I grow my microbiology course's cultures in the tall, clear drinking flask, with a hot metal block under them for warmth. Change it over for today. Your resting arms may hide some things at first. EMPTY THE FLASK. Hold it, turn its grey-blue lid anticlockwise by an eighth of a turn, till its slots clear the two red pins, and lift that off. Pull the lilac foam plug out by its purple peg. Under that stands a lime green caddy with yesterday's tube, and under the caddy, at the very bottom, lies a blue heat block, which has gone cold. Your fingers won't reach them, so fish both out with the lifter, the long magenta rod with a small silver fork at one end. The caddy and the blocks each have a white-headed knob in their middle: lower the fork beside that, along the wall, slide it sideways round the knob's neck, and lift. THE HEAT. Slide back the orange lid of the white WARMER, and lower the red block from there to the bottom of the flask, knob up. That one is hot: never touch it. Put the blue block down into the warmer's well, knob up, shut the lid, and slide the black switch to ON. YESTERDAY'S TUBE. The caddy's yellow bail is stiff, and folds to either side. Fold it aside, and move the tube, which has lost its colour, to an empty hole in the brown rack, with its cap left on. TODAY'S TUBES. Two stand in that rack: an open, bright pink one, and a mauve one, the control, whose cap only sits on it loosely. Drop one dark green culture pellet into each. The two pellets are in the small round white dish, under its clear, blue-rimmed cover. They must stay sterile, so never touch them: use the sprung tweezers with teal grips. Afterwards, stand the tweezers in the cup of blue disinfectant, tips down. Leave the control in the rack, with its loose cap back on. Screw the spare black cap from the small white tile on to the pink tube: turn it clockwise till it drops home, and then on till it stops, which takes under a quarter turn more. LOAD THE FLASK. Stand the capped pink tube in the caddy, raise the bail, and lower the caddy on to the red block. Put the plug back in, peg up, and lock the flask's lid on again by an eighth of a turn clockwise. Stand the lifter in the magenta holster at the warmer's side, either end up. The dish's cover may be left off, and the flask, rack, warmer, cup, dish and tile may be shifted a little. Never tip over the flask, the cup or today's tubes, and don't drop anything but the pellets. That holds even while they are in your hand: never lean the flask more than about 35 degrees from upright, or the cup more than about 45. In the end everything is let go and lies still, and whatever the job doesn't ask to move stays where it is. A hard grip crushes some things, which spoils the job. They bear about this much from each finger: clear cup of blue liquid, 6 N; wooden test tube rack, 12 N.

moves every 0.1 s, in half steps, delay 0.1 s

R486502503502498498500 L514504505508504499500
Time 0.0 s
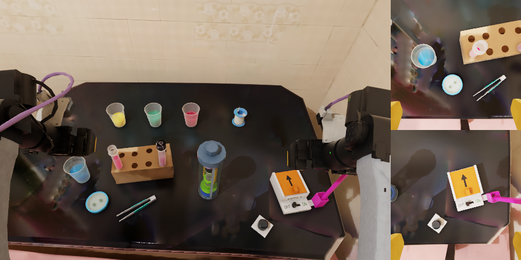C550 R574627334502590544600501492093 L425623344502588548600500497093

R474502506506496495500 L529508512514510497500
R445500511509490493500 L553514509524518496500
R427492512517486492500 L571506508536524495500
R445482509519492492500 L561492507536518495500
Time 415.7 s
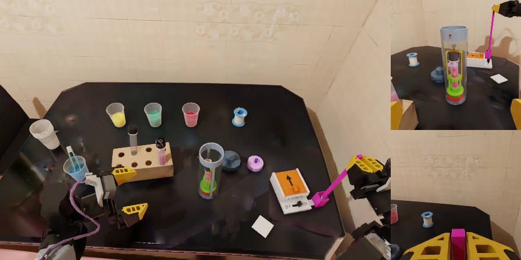C550 R603631341482490598598500519010 L467649328591502541541500409093

R502516496
R504514498
R504510498
R502504498
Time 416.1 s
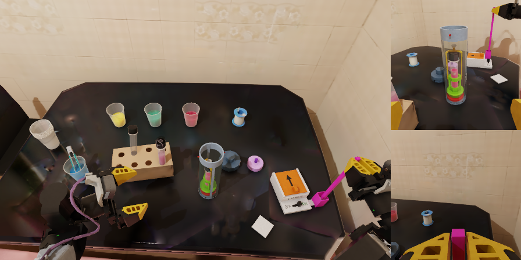C550 R604633341482491598598500518010 L467649328591502541541500409093

R502500496
R502500496
hold
R502500496
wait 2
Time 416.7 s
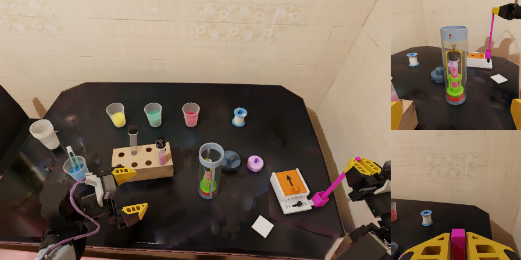C550 R604633341482490598598500518010 L467649328591502541541500409093

hold
hold
hold
R498500500498500502527 L509502511504494500500
R498500500498500502527 L518504525506488501500
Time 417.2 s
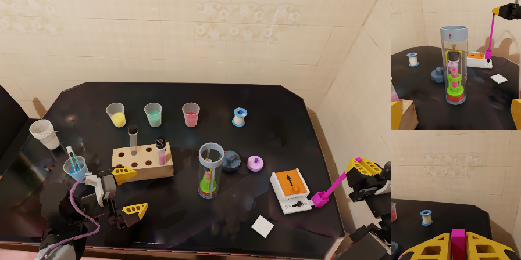C550 R604633340482490598598500518015 L467649328591502541541500409093

R503498486500506500521 L541512535508484501500
R506498471500512500500 L558518543508478499500
R504496474500512500500 L539514537508478499500
R507494465500516500500 L538512541510474497500
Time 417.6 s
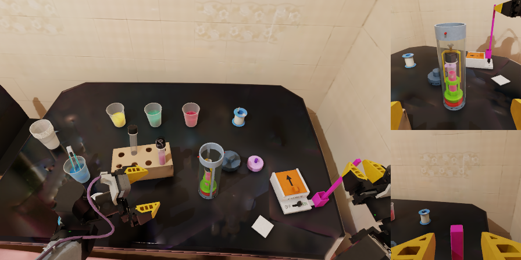C550 R605634337486490599599500514036 L478654331591504540540499409093

R512502459500522504500 L540506543512472495500
R518510450499526508500 L557508537511476493500
R516510454497528512500 L560506543511474491500
R513508461496530518500 L557492551515468489500
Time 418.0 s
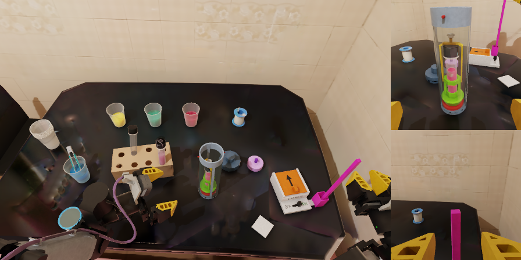C550 R606634330497490599600500503036 L487661335589507546546498411093

R511512463496532524500 L561476557519468486500
R512514475496524522500 L541458553521472484500
R510524473495528531500 L541456557519470484500
R505532469491534539500 L547468552513470487500
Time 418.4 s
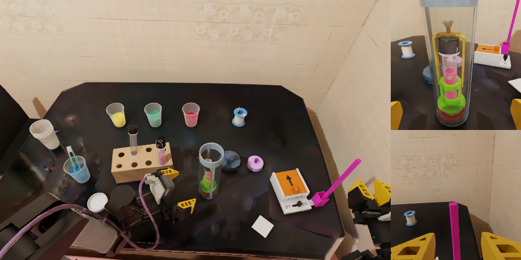C550 R605634325509491599599506492036 L497664340584505554554499416093

R502528474493530535500 L541476539509476489500
R488530479489528539500 L528488524505482492500
R479546486484530552500 L515496513503486494500
R456552498477522556500 L511492509503490494500
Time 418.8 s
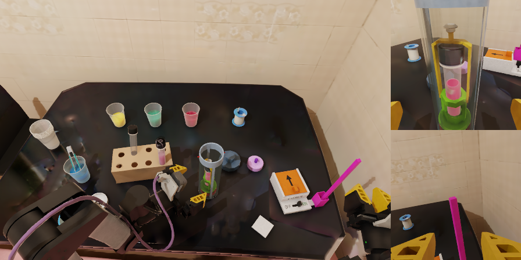C550 R602634320523495597596518478036 L503667342580507559559499419093

R437546512473514555500 L509484507505494492500
R438552527468502551500 L503472512507494489500
R443550537464496543500 L503472512507494489500
R462540525470500529500 L503472510507496491500
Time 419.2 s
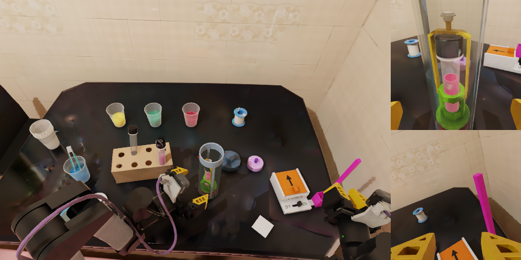C550 R589639325519511598591534478036 L504668342580508560560499420093

R462532529472496521500 L503472510509496491500
R461526540473492514500 L503476508507498491500
R463516539477490510500 L502484504505498494500
R462512545478490506500 L502492502
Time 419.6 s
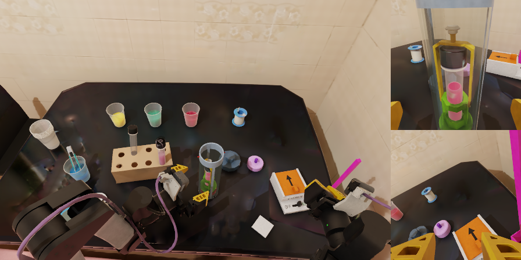C550 R580646331508528596589541480036 L504665343579503561561499421093

R462508549478490502500
R462504549482488500500
R463506555480490496500
R467508557479492494500 L500504500
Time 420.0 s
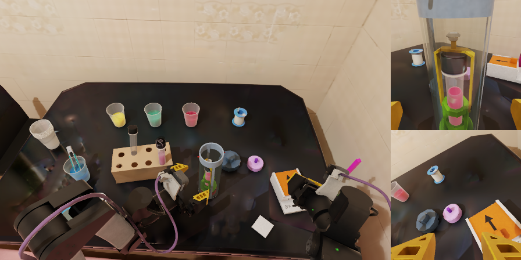C550 R574653338499541591589541482036 L504664343579502561561499421093

R461506564479490492500 L500504500
R466508565479492490492
R468518567479496488492
R466518569479496486500
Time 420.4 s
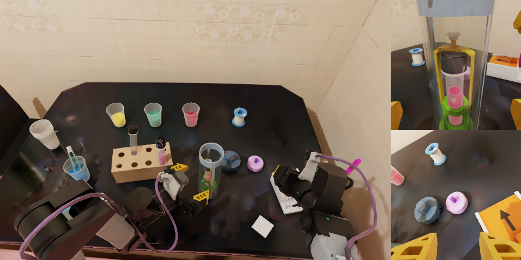C550 R566659348493556583592537483029 L504664343579502561561499421093

R478506550487500487500
R482506552487502485500
R483512558483502483500
R474522569476500482500
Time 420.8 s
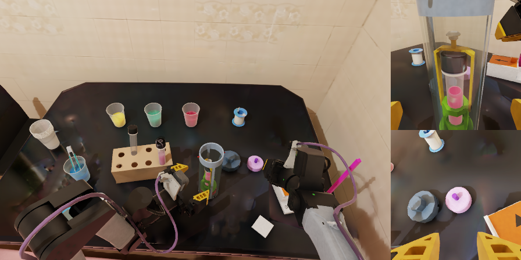C550 R562664356494565576594529482029 L505664343579502561561499421093

R476534570474502478500
R481538564474504476500
R487534557476506476500
R494530549480506478500
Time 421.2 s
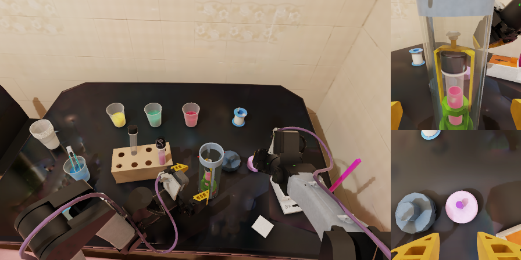C550 R558672367500576565596518480029 L505664343579502561561499421093

R497524538484506479500
R501518532486506481500
R498514526488506483500
R498508520491504487500
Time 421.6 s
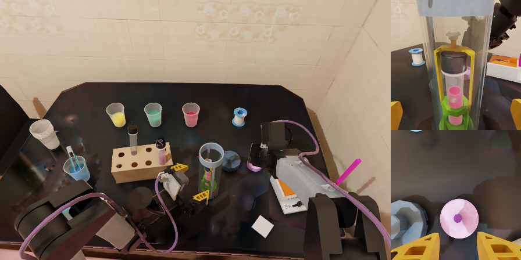C550 R558677372507580559597509476029 L505664343579502561561499421093

R495508512493502491500
R497510508493502493500
R495512508494500495500
R493514509492500495500
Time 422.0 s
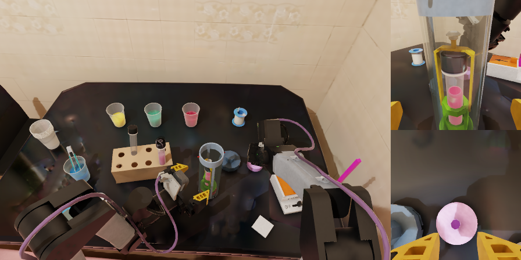C550 R558680373510582557597506475029 L505664343579502561561499421093

R493512509494500495500
R493508509494500495500
R493502509495500494500
R493498509
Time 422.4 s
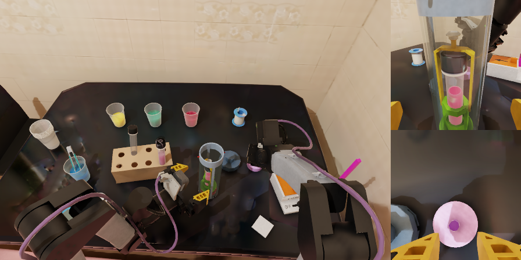C550 R558682373510583554597505475029 L505664343579502561561499421093

R493496507
R491496507
R491496507
R491496507
R492496505
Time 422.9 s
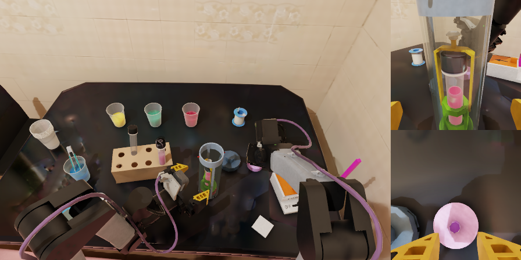C550 R557681374511583554597503475029 L505664343579502561561499421093

hold
hold
hold
hold
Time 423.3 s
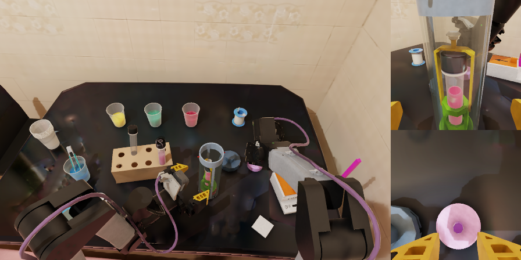C550 R557681374512584553597502475029 L504664343579502561561499421093

hold
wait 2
R500510504 L508502505
R503520506496500500500 L515504513
R505532508494502501500 L530508523498500502500
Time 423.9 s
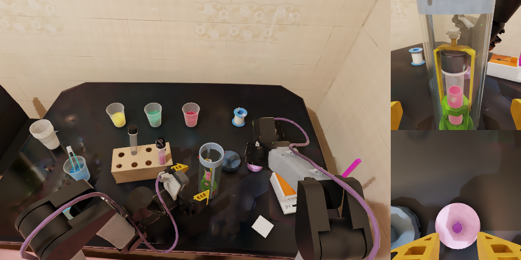C550 R557683374512584552597501475029 L505665344579502561561499421093

R505536512492502501500 L538510527
R505532512494502501500 L545506530
R507526511496502500500 L545504530502500500500
R507514507 L534500523
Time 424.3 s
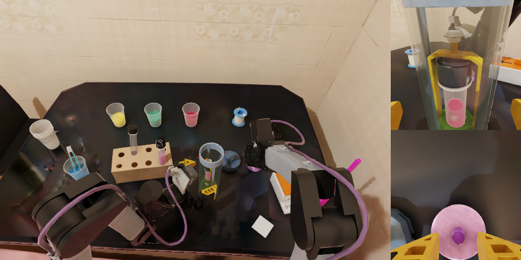C550 R557689375513587548597500475029 L512666350579502561561499421093

R506504505 L526500518
R506498505 L513500507
R506496505 L508500503
R506498505 L504502500
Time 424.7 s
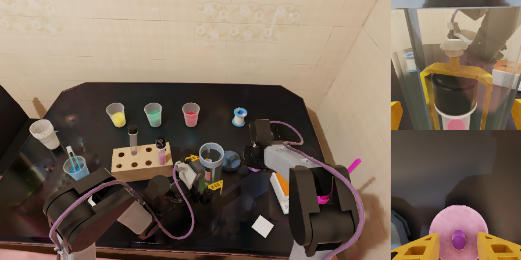C550 R557690375513587547597500475029 L515665352579502561561499421093

R506498505 L504502498
R505498506502502500472
R503498506502500500472
R502498504502500500490
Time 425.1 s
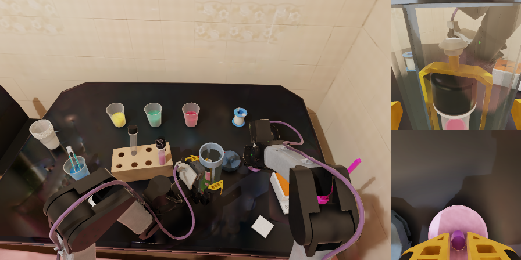C550 R557690376513587547597500474011 L515666352579502561561499421093

R502498504502500500490
R502498504502500500490
R502498504 L500500500502500500460
L500500500502500498460
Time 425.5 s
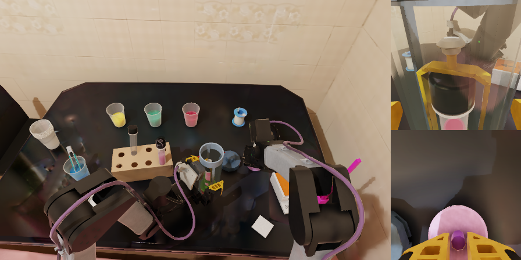C550 R557689376513587548597500474011 L515666352579502561561499421073

L500498500502500498460
L500498500502500498460
L500498500502500498460
L500498500502500500460
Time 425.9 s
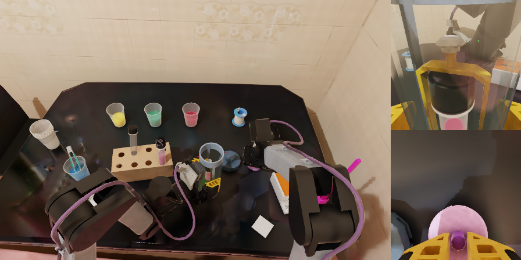C550 R557689376513587548597500474011 L515666352579502561561499421068

R502486496
R501470492498500500490
R499444490 L500502500
R499422486496500500490 L500506500
R492402479494498501490 L500506500
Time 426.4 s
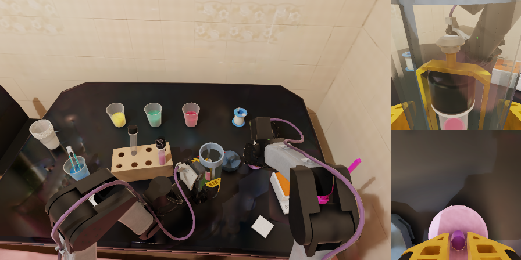C550 R557686377513587548597500474011 L515666352579501561561499421068

R485388471494496501490 L500506500
R483404467494494501490 L500506500
R476412458494492501490 L500506500
R472416452492492499490 L498506500
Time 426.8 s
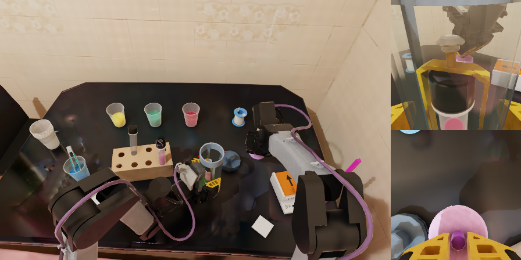C550 R557672378513586549597500474011 L515666352579500561561500421068

R466412451490490501490 L500506500
R456400454494488501490 L500506500
R453396448496486500490 L500506500
R453402444494486501490 L500506500
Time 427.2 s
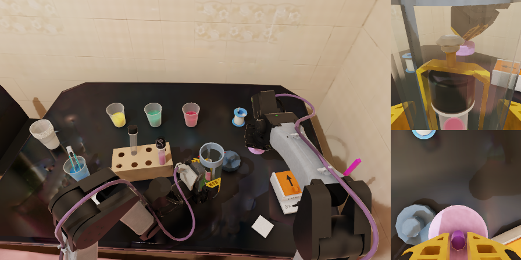C550 R553660376511587549598500478011 L515666352579500561561500421068

R453406440494484499490 L500504500
R450408438492484499490 L500506500
R452414436492484499490 L500504500
R448414432492484499490 L498506500
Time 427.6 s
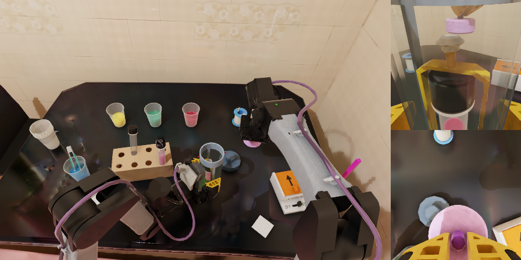C550 R546647373507587550599500485011 L515666352579500561561500421068

R448418430490482499490 L498504500
R452426432490482499490 L500504500
R452430430490482497490 L500504500
R450438428488482497490 L500504500
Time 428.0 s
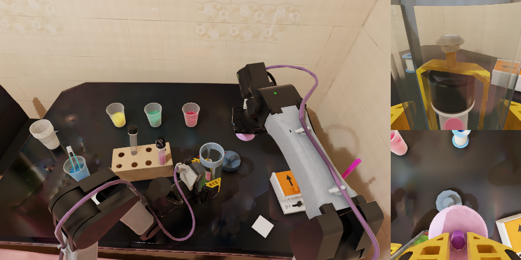C550 R538633369503586551600501493011 L515666352579500561561500421068

R446444430488480497490 L500504500
R444450435488480497490 L498504500
R442462437486478495490 L500504500
R442468439486478495490 L500504500
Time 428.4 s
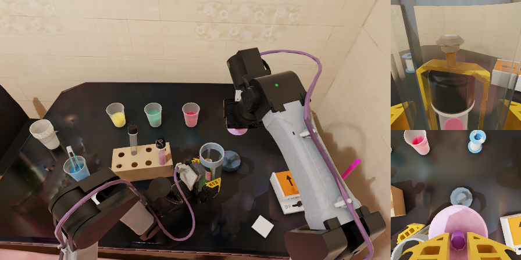C550 R529621363497584554600502503011 L515666352579500561561500421068

R434476437490476495490 L500504500
R428484436492474497490 L500504500
R431490440494476497490 L498504500
R448522454494482497490 L498504500
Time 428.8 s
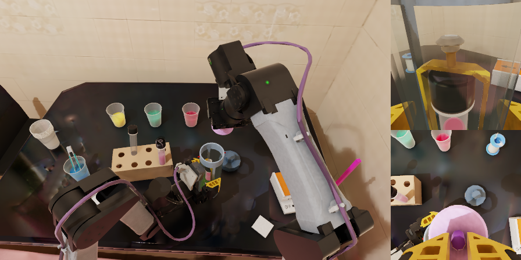C550 R517615357490584554599502516011 L515666352579500561561500421068

R469546469494488497490 L500504500
R482558477494494497490 L500504500
R487522485 L498504500
R487498487511496507490 L498504500
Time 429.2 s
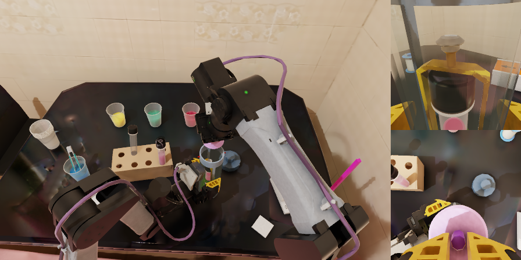C550 R514627355492589546598499520011 L515666352579500561561500421068

R492492483511496507490 L500504500
R496498478508496505490 L500504500
R494500480506496503490 L500504500
R494500482504496504490
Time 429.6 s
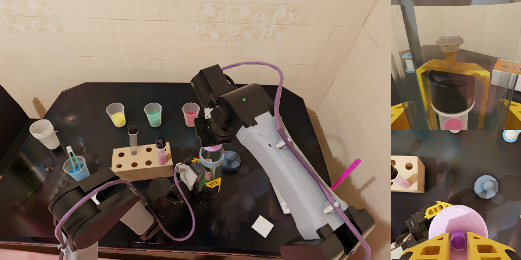C550 R514629355491587548598500520011 L515666352579500561561500421068

R494494482504496504490 L500504500
R496494478 L498504500
R498494476502496502490 L500504500
R500498472 L500504500
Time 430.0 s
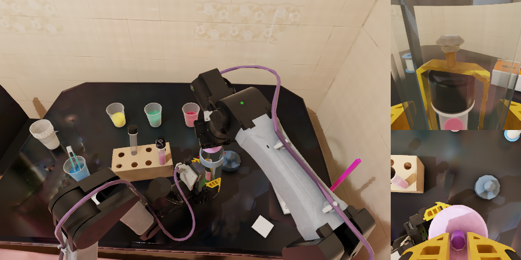C550 R514631355491587548598499520011 L515666352579500561561500421068

R498494474
R500492474
R498486478
R496484478
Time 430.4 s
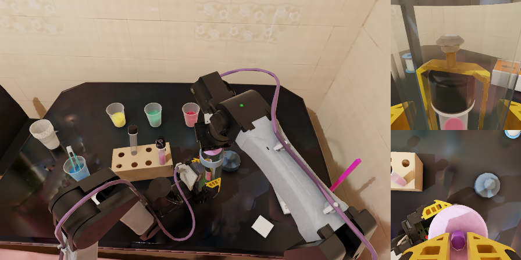C550 R514632355491588547598499520011 L515666352579500561561500421068

R498486478
R498486476
R498486480
R497490488
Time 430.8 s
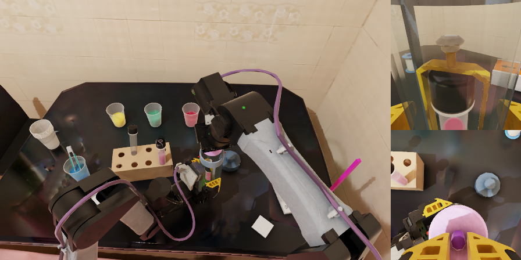C550 R514630352489587549598500521011 L515666352579500561561500421068

R497500494
R498508498
R500508498
R500506500
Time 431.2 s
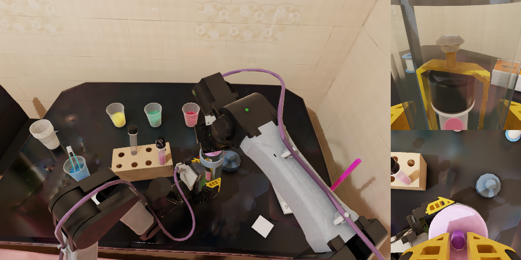C550 R514630352489587549598500522011 L515666352579500561561500421068

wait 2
R500506500
R500508498
R502512496
R502512496
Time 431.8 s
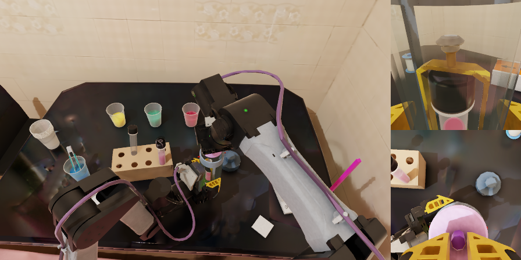C550 R514632351490588547598499522011 L516666352579500561561500421068

hold
R500492500
R498484502506500503490
R498486500504500504490
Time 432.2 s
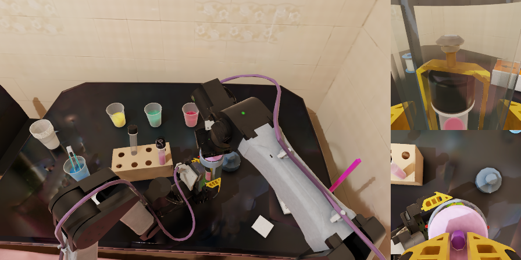C550 R514633351490588547598499522011 L516666352579500561561500421068

R500488500
R498488500
R498494502
R496502502504500504490
R496512504
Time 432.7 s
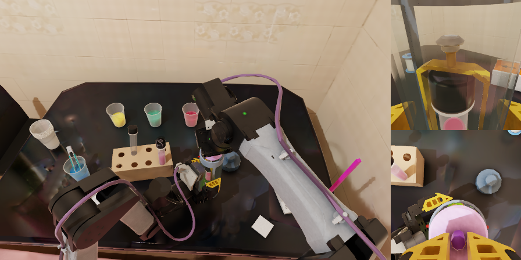C550 R514632351490587548598500522011 L516666352579500561561500421068

R498520502
R496526504
R496530504
R496520504 L498504500
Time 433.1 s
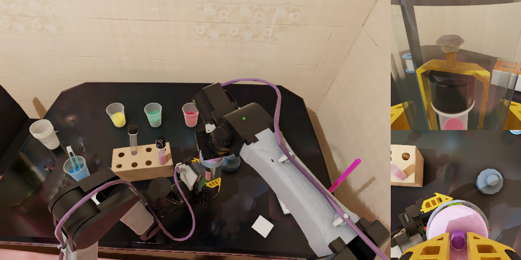C550 R514637351490587548598500522011 L516666352579500561561500421068

R497518506
R497516506
R496520502
R498516502
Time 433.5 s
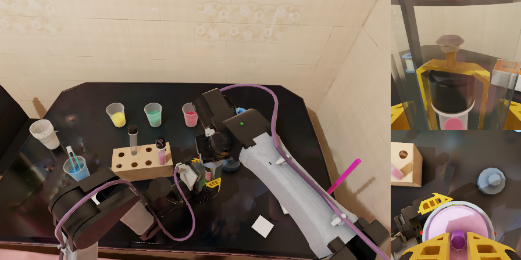C550 R514640351490587548598500522011 L516666352579500561561500421068

R498514502
R498514502
R500516500
R500514500
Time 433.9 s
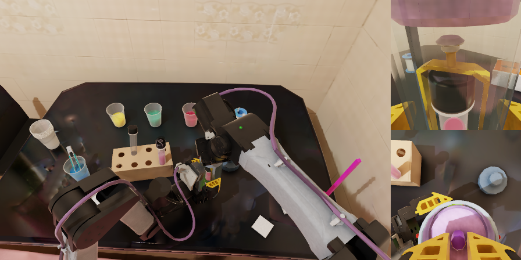C550 R514642351489587548598500522011 L516666352579500561561500421068

R498508500
R498504502
hold
R500504500
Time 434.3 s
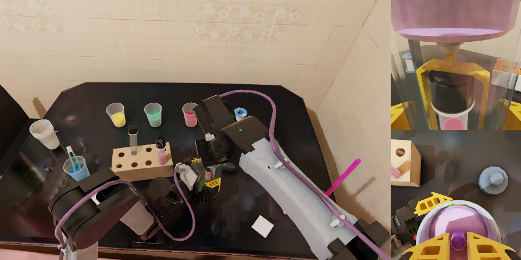C550 R514643351489587549598500522011 L516666352579500561561500421068

R500504498
R500504498
hold
hold
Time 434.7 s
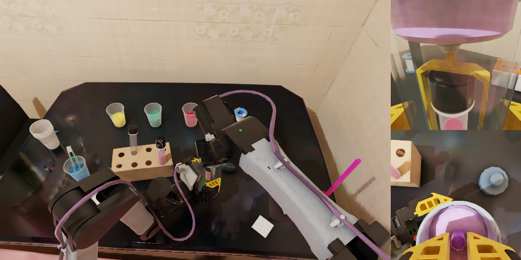C550 R514643351489586549598500522011 L516666352579500561561500421068

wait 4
R502502500498500500514
R502500502500500500512
R502500502500500500510
R504506500
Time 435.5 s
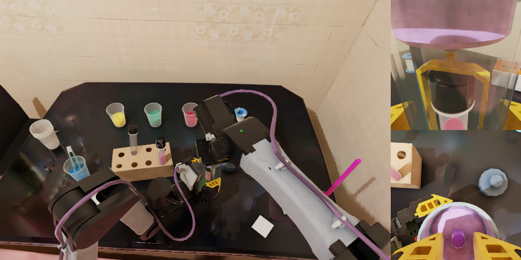C550 R514642351489586550598500521022 L516666352579500561561500421068

R504488498496500498500
R506472495492500497500
R503448494492500497500
R502434496492500495500
R501448494492496495500
